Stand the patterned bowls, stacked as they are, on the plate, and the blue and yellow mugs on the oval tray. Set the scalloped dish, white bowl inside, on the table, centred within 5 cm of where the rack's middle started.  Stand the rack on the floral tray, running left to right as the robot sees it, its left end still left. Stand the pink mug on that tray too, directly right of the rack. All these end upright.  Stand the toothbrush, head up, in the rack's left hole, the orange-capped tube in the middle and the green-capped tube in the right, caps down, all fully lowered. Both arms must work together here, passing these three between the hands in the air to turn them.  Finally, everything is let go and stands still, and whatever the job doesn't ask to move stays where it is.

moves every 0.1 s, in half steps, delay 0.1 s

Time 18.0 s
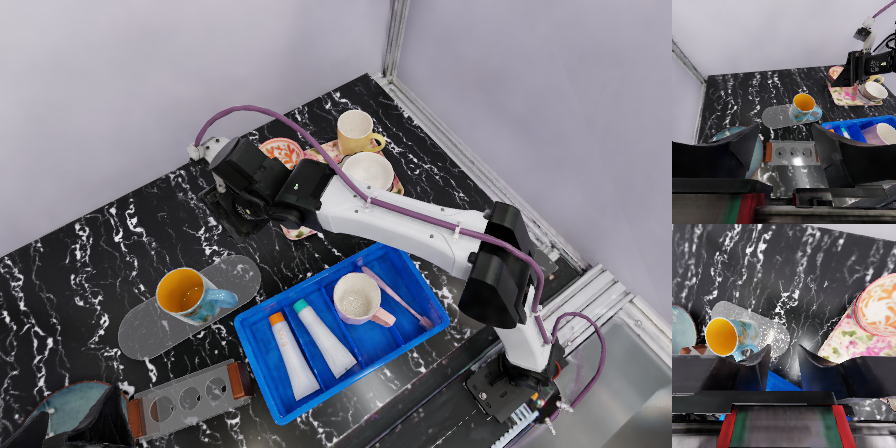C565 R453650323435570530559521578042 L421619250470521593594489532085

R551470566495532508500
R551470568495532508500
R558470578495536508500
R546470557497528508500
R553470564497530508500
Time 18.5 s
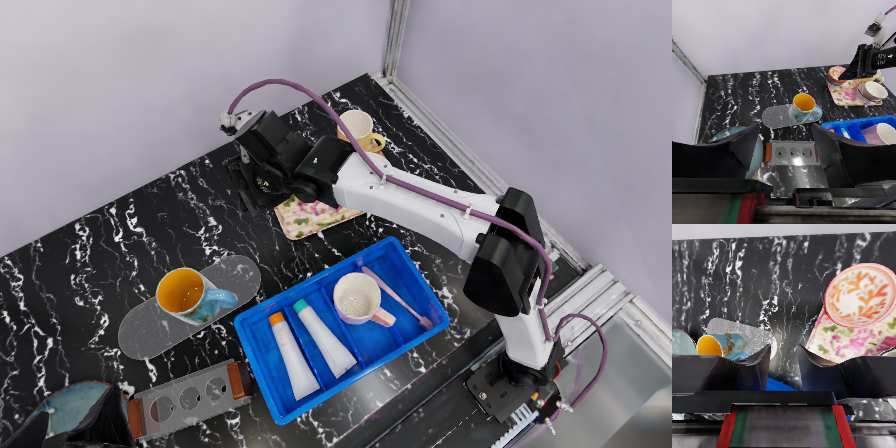C565 R460650336439570537571527566042 L421619250470521593594489532085

R555472566494532506500
R562472578492536507500
R548472557496528506500
R551474564494532506500
R553482566494532504500
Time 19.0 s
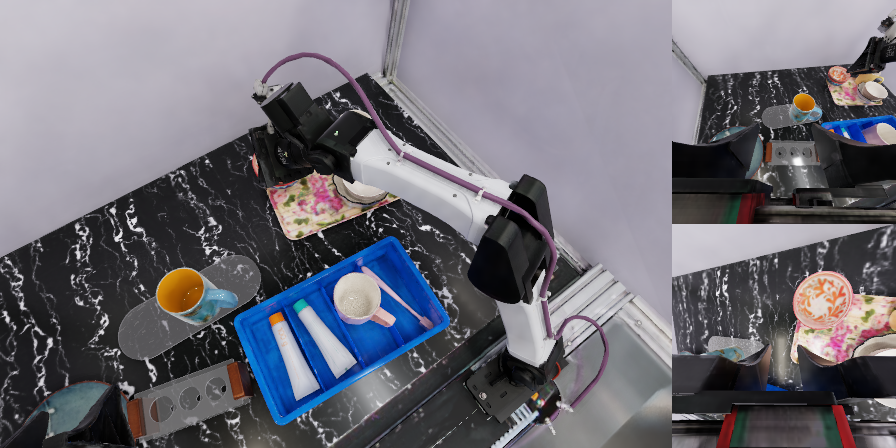C565 R469648348444570544579532552042 L421619250470521593594489532085

R558484576490536505500
R544490557492528503500
R553510564490532499500
R557526564486534497500
R555528566486536499500
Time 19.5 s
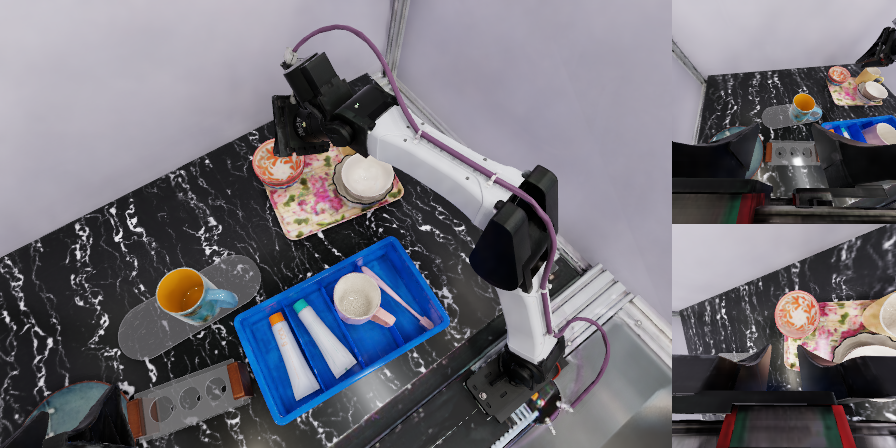C565 R476644360448569550585537537042 L421619250470521593594489532085

R548538557486538499500
R546544547486538499500
R537546535488534499500
R530542530490530501500
R526530522494522500500
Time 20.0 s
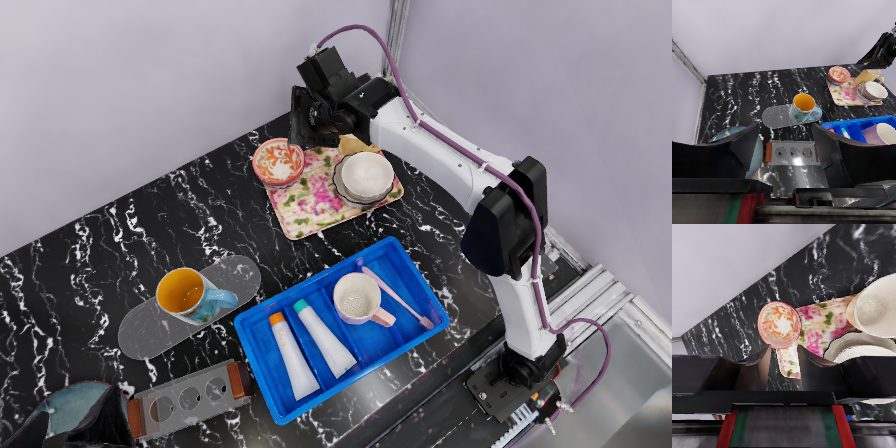C565 R482651369457573553590540518042 L421619250470521593594489532085

R519530515496520500500
R517534511496518498500
R519540511496516496500
R519540511496516496500
R519544511496516496500
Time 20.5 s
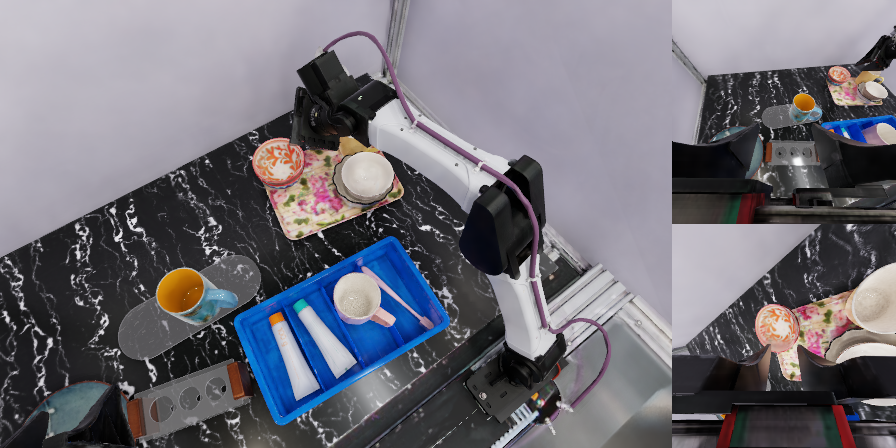C565 R482653370460573555590542511042 L421619250470521593594489532085

R517548509496516496500
R517546509496514496500
R517538509498512496500
R517530509498510496500
R517524509500508496500
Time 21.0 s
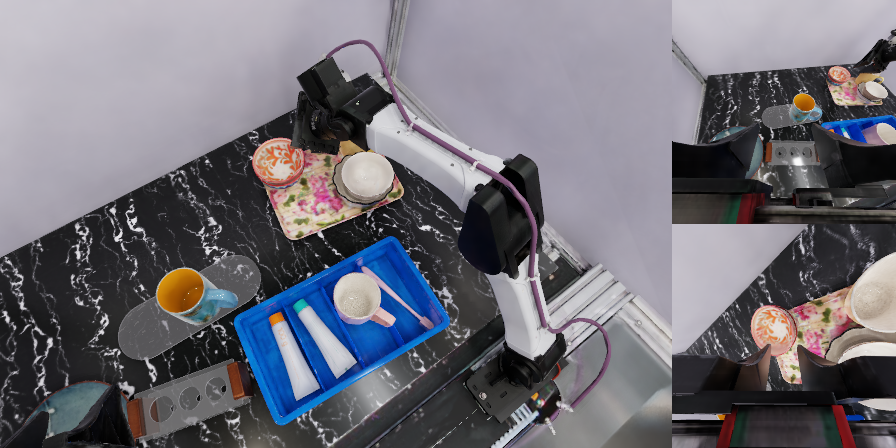C565 R483656371462574555591542506042 L421619250470521593594489532085

R517524509500508496500
R517524509500508496500
R514520505498506496500
R510510503
R504504504
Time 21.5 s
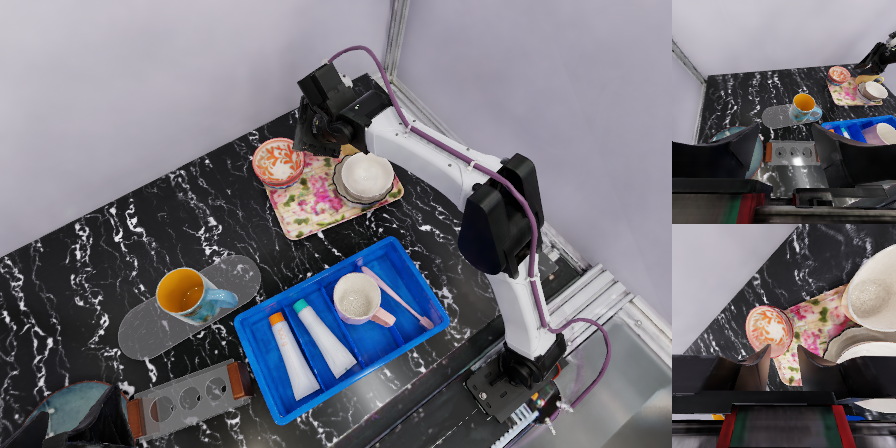C565 R484659371464575555591541504042 L421619250470521593594489532085

R504504504
R504502502
R502502500
R502504500
R500502498
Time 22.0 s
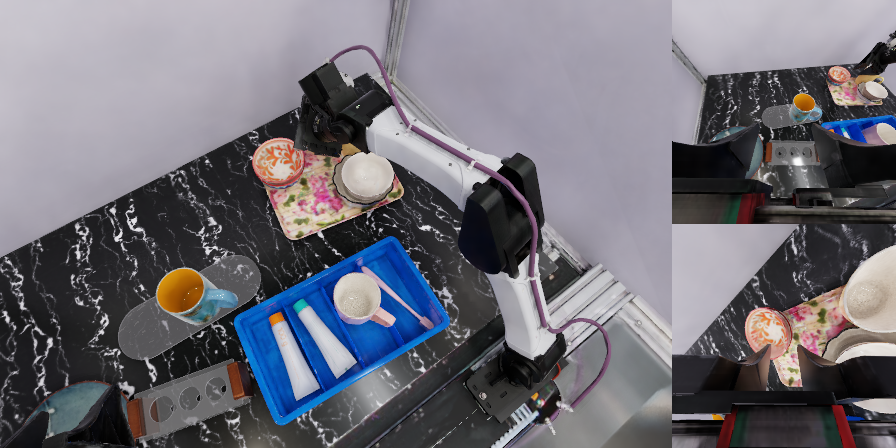C565 R484659372465575556591541503042 L421619250470521593594489532085

hold
R494524502
R488546505500502498500
R481564507
R475572508
R473562510
R466550507
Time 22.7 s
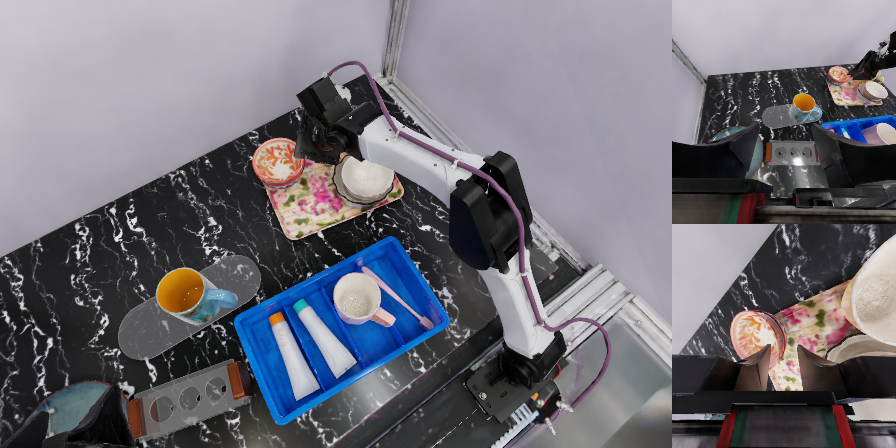C565 R484670373467577555592539501042 L421619250470521593594489532085

R464530505504498506500
R466520501504498506500
R474506498504498504500
R480496498
R484490495
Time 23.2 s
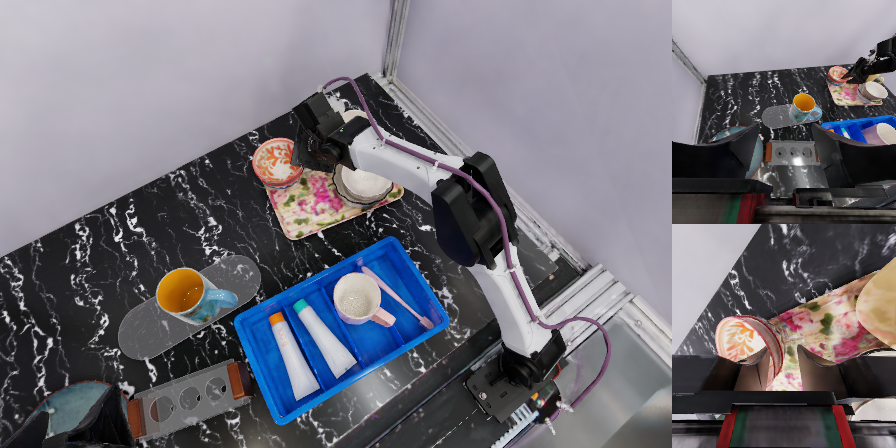C565 R481678374467577555592539500042 L421619250470521593594489532085

R484488495
R484488495
R485490493
R486490495502498502460
R490490499502498502460
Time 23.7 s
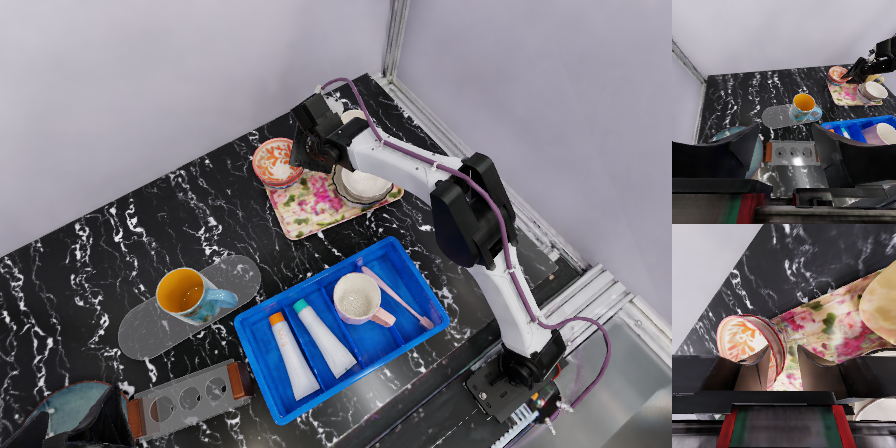C565 R480678374467576556592539501035 L421619250470521593594489532085

R494490502502500502472
R498492502502500502480
R498492502502498502480
R498492502502500502480
R498476502
R498462502
R498440502
R498418502
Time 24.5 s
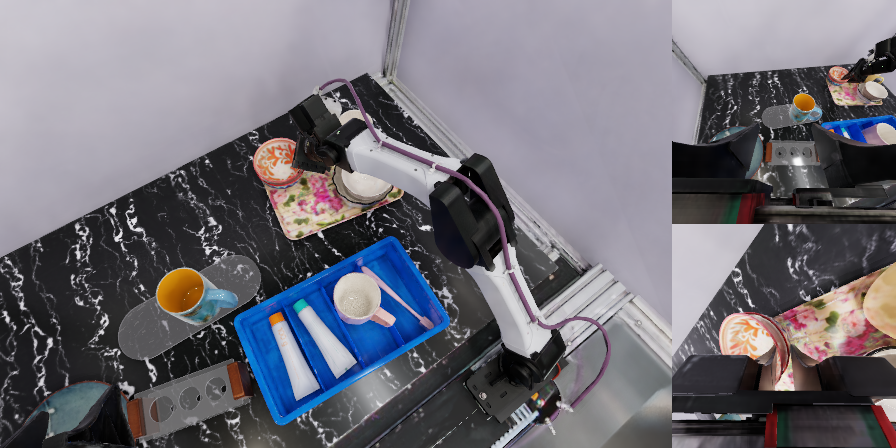C565 R480677373467577555592539501021 L421619250470521593594489532085

R492404507504498506490
R487398511507498508490
R489418509507498510490
R490440507507498508490
R492462503504498506490
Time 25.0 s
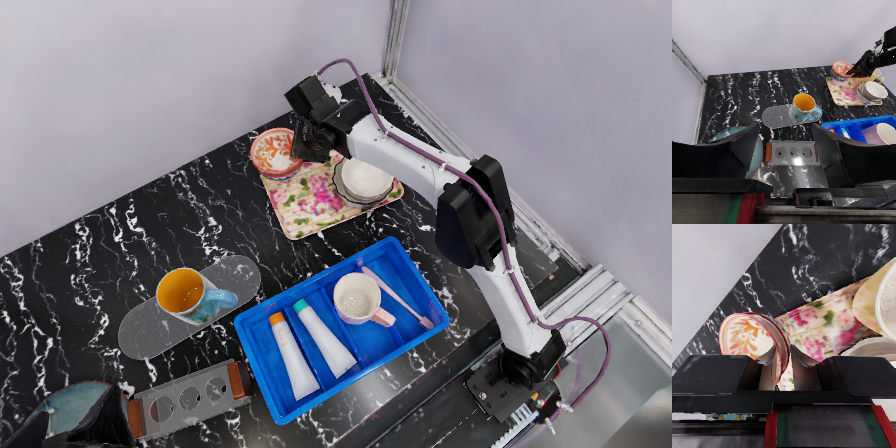C565 R480668373469578555593537501021 L421619250470521593594489532085

R492462505505498508490
R489460509507500510490
R487458509509500509490
R487458511509500511490
R487458511509500509490
R487460511509500509490
R487460509507500510490
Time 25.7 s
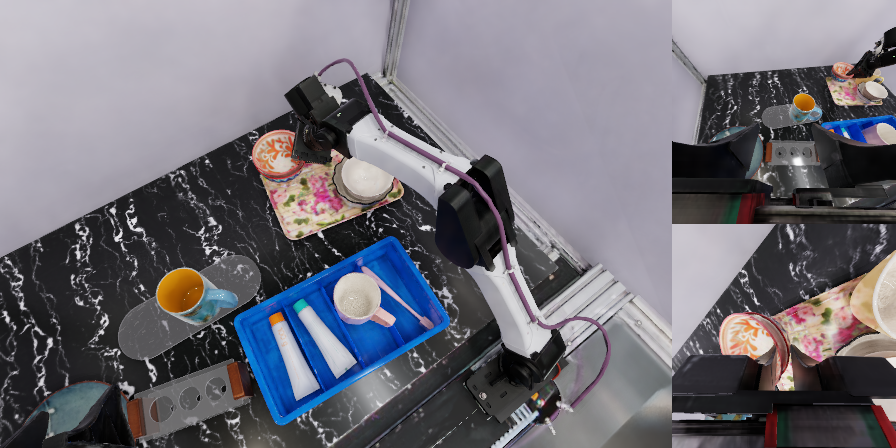C565 R480668373469578554593536500021 L421619250470521593594489532085

R490470505505500508490
R496480500502500506490
R498486498
R498486498
R500488498
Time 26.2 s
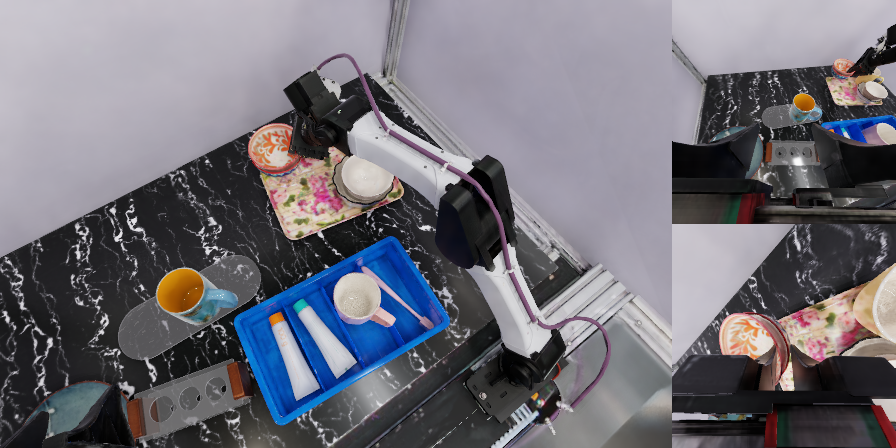C565 R479665374467576556592539501021 L421619250470521593594489532085

R502490498
R502496498
hold
R504508498
R504512498
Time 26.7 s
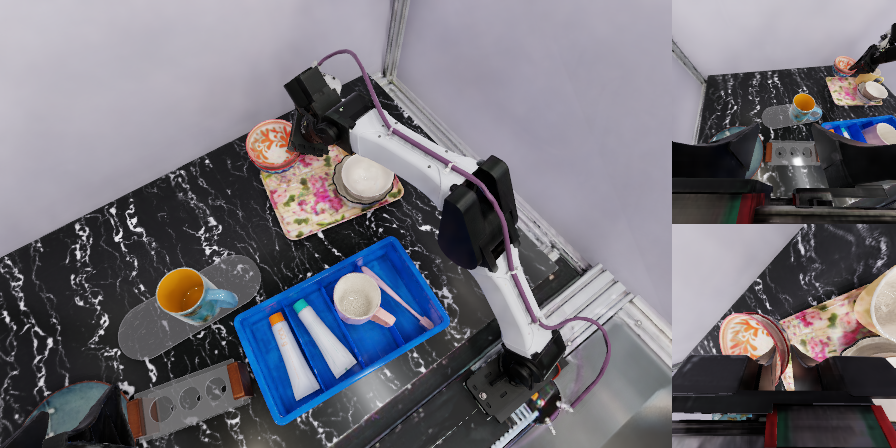C565 R478662374465575557591541502021 L421619250470521593594489532085

R504514498
R504514498
R504512498
R504510500
R502504500
hold
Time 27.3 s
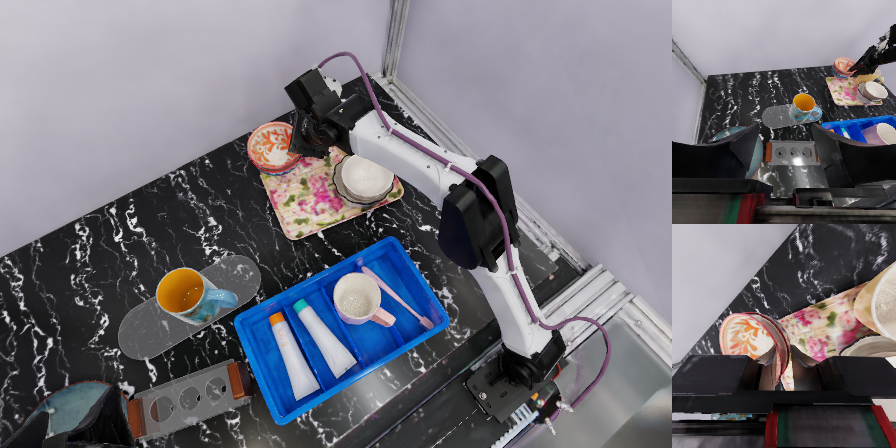C565 R479664374466576556592540501021 L421619250470521593594489532085

hold
R491500483500496500490 L505508520498498494460
R483500465500492500490 L511516541495496488460
R471498440500486500490 L517524565491492483469
R460490423502482500490 L512522579490486479495
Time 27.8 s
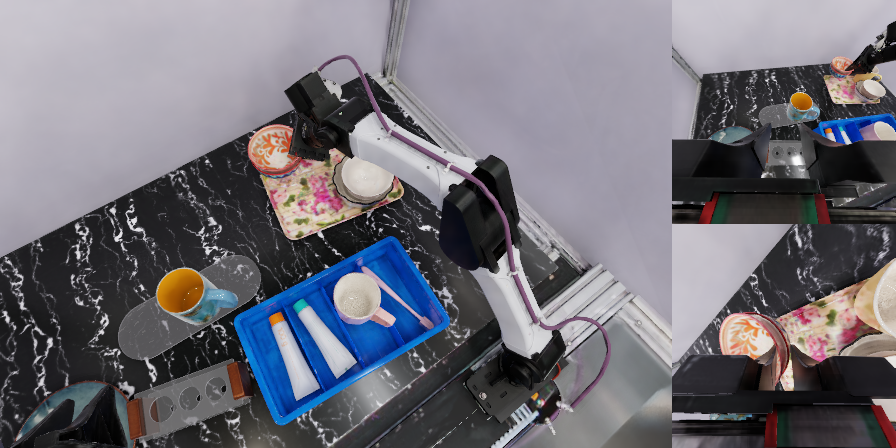C565 R479666372466577555592539502021 L424621253473525593594487531046

R452478419504480502490 L504510582493482481500
R448474420504480504490 L500504582497478480500
R452478423504480504490 L500492580500476480500
R458484427504482504490 L502494584500478480500
R463492429502482502490 L507500588498478478500
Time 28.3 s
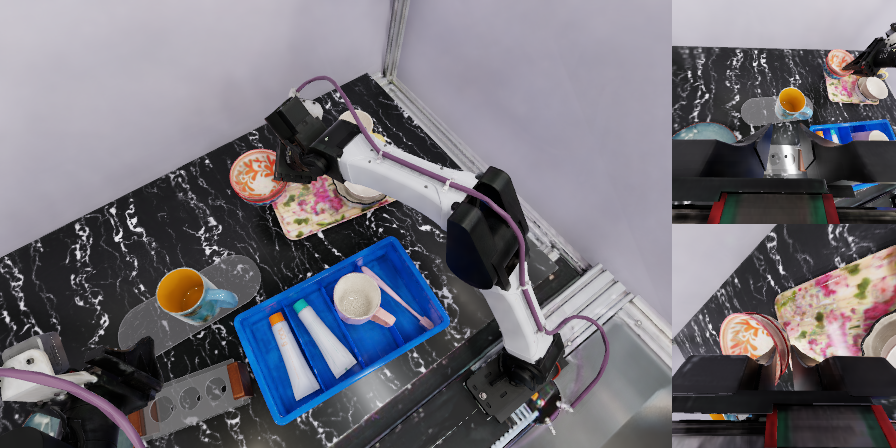C565 R471664355460576551591540513021 L429630269473540588590479537043

R463494429502482500490 L507504588496478478500
R463492431502484500490 L508506586496480476500
R469492440502486500490 L510512583494480476500
R476492452502488500490 L512518579492480475500
R481492463502490502490 L516522579488480475500
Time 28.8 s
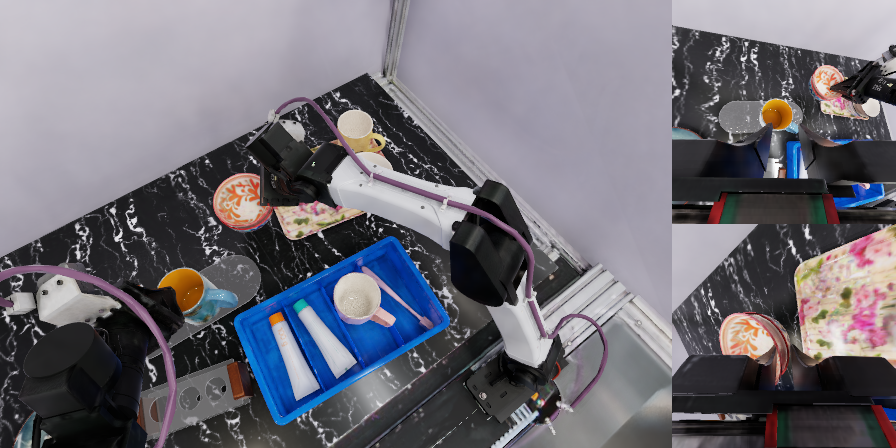C565 R464663342455576546589540522021 L432634287472548583584469545043

R488494479502494502490 L516526577488482475500
R495496488 L516526577486482475500
R498496494 L518530573486482475500
R498496496 L517528569486482475500
R498496496 L516528557486484477500
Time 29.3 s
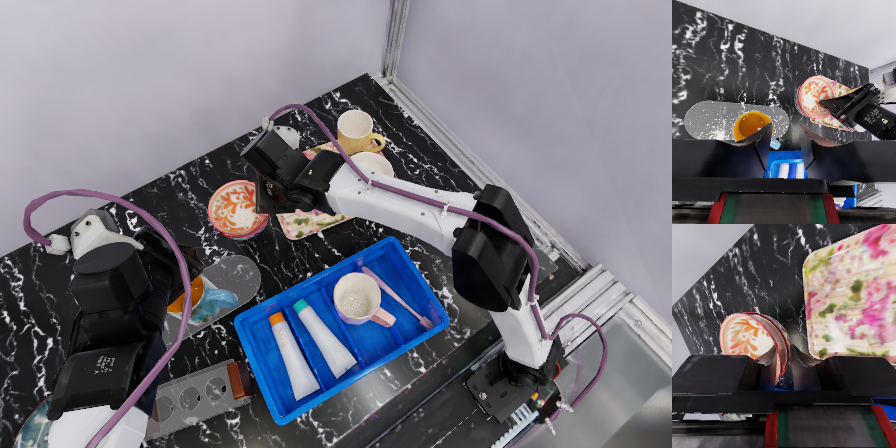C565 R463663338453576545588540524021 L437639304474558578575461554043

R498496496 L513524545487486481500
R498496496 L509520533487488485500
R498498496 L508516525489490487500
L507516519491490489500
L505514516491492491500
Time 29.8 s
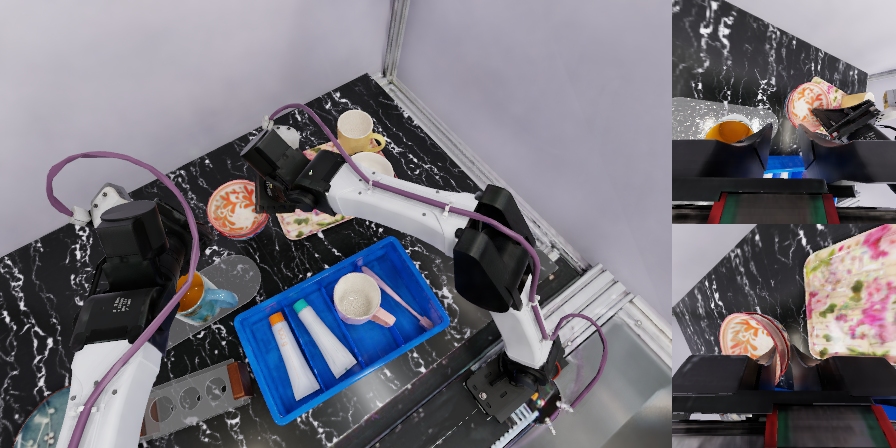C565 R462662338453576545588540524021 L439643314476564573568457560043

L505512514491494493500
L505510514493494492500
L505510514494494494500
L507510514494494494500
L507510510494496494500
